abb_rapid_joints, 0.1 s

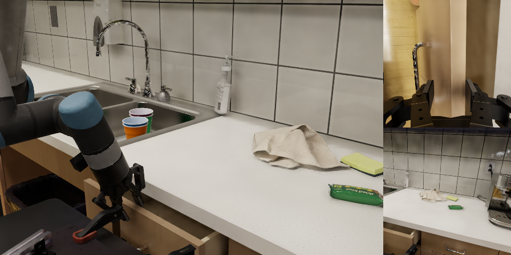R joints -269 -65 134 -159 -68 182, 237 -420 -41, 38 0 -92, 92 -1 38, 38. Camera -258 -1106 429, 68 67 -31, 70 -71 0
MoveAbsJ [-268.8,-64.5,133.6,-159.5,-67.6,181.6], vmax, fine, tool0;
g_MoveTo 37.8;

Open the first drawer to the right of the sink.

MoveAbsJ [-265.8,-66.9,132.2,-156.5,-77.5,184.6], vmax, fine, tool0;
g_MoveTo 37.6;
